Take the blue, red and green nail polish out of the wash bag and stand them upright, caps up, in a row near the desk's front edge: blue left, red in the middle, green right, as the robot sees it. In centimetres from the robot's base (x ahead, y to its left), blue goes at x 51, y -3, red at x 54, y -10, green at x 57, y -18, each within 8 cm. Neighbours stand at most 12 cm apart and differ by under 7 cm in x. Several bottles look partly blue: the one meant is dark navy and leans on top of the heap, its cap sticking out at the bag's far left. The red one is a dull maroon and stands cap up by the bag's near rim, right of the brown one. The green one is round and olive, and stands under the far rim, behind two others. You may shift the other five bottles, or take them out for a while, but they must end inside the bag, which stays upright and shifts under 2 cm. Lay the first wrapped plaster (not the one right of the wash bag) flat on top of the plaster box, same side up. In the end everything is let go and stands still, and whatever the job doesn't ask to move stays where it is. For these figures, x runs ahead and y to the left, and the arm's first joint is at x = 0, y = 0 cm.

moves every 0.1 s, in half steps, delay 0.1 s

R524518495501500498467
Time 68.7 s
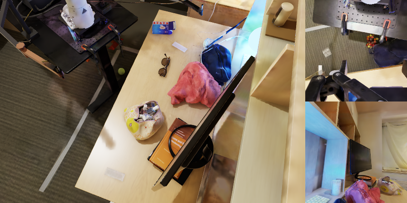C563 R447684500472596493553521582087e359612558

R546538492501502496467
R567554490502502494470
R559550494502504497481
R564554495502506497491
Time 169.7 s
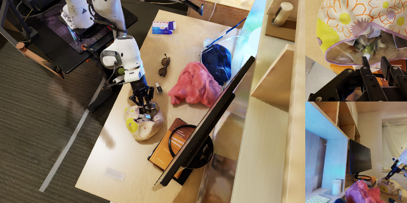C563 R492752368526576440577522560026e440637480

R515518476496486502500
R511514476496486502500
R507514478496486502500
R507514480496486502500
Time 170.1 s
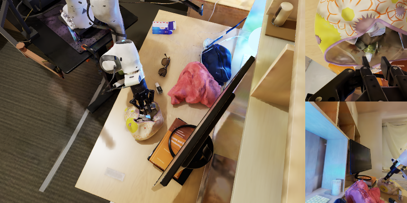C563 R493754365528575440575522562026e438640476

R507514480496488502500
R508512486496488502500
R509510492495490504500
R510508497496490505500
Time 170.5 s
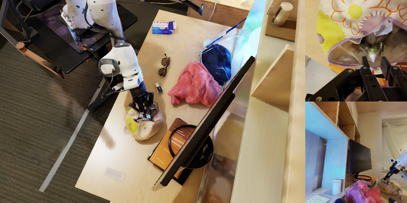C563 R493755362530574440574521564026e437642473

R510508500496490505500
R509506502496490505500
R506506502498492503500
R505506504498492503500
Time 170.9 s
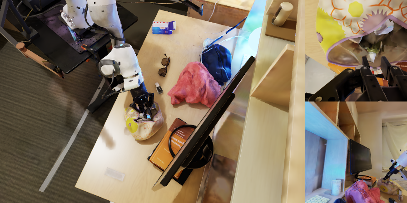C563 R494755361530574440573522565026e437643473

R502504501
R500502500
hold
hold
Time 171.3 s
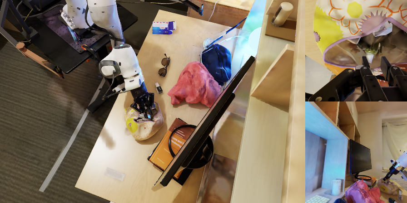C563 R494756362531574441571524567026e437644473

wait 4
R500500500504512491508
R502498501510522480508
R502498501514532471506
R503498502517538468500
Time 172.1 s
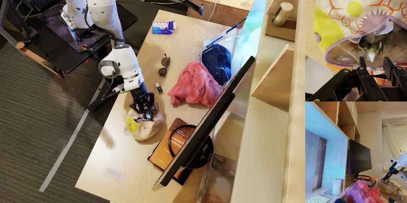C563 R494756361532574440574520564034e437644472

R501498506518540466500
R501500508519540464500
R499502512520540463500
R496502512520540463500
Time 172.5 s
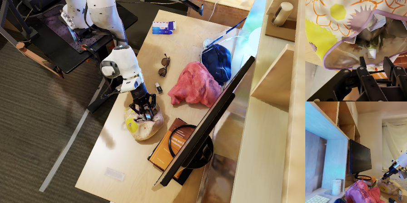C563 R495755360533573440586504551034e436644471

R494502511522540464500
R495500514522542464500
R496498515522542464500
R497498518522542464500
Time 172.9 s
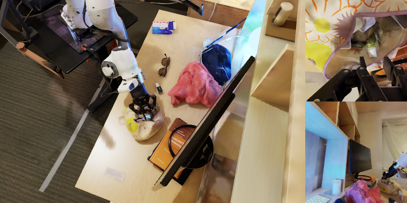C563 R495755359535572439592485535034e434644470

R497498518522540464500
R496498519521540466500
R494498518521540466500
R493498520521540466500
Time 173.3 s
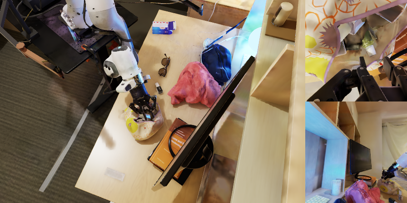C563 R496755359536571439593467516034e434645470

R494498521522540464500
R493498520522540464500
R493498520522540464500
R493498520522542464500
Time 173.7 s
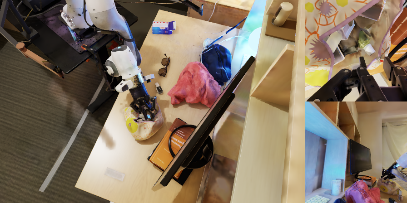C563 R496754358537569438587451497034e433645469

R494498521519530474500
R493500522514520485500
R492500521509512492500
R490500520509510494500
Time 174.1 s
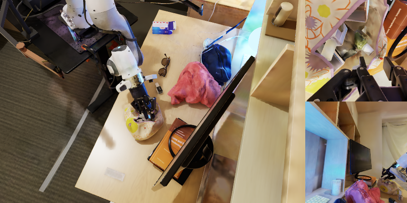C563 R496754358537568437580443485034e433645469

R492500521508508496500
R492502521508508496500
R494500521507506498500
R495498516
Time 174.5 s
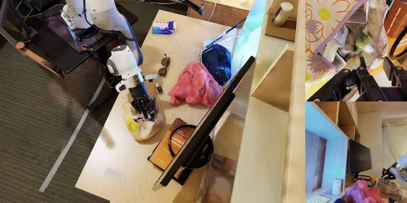C563 R496754359537569437579441481034e433644469

R496496512
R498498506
hold
hold
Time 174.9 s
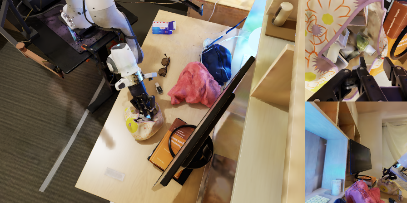C563 R495753361536569438578441479034e432642470

R503504500
R503504500
R502504497
R502502497
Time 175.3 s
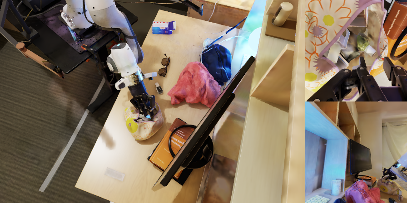C563 R495754361536570438578441479034e432642470

R501500496
R499500494
R499500494
R499500494
R499500494
R501500496
R501500496
R502500497
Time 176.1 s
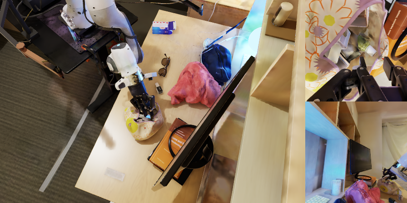C563 R495754361536570438578441479034e432642470

R502500497
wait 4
R501506498492488507489
R500508500485478516489
R498510499479468524492
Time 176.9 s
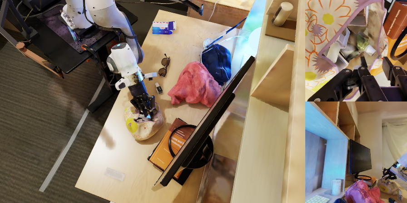C563 R495754361536570438580443481027e433642470

R500508497475462526500
R501508498472458527500
R501508498472458527500
R501508498472458527500
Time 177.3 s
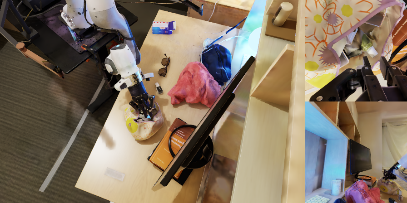C563 R494755361536569438588453499023e434644470

R504506498472458527500
R506506499472456527500
R506506499472456527500
R504506501472456527500
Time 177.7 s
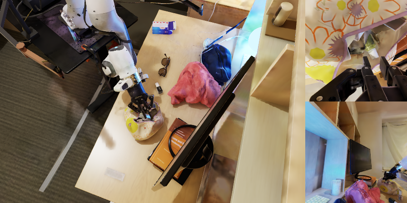C563 R494756361539567437592467521023e434646469

R504508501472456527500
R506508502472456527500
R506508502472456527500
R506508502472456527500
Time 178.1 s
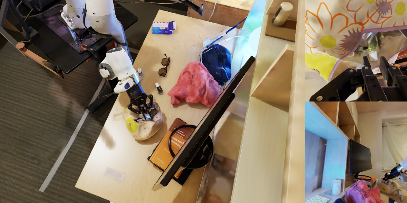C563 R493757361541566437589484542023e435648469

R506508502474456525500
R507510500476462522500e490522483
R508512499478466519500e487522480
R511514496484476511500
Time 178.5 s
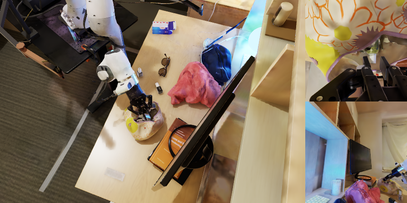C563 R493759361543565438581502558023e436650468

R513512492490484503500
R514512488494490498500
R513510490495492496500
R508506493498494496500
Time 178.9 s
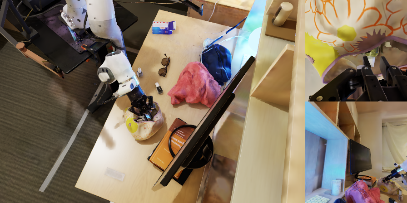C563 R495760360544565438577508563023e436652467

R505504496498494496500
R504502498498494496500
R503500500498494496500
R503500500498494496500
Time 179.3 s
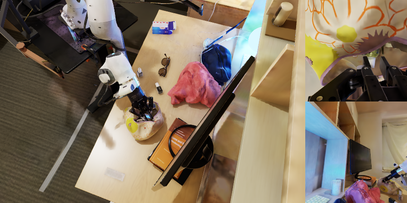C563 R495761359544564438577508563023e435653466

R502500501498494496500
hold
hold
hold
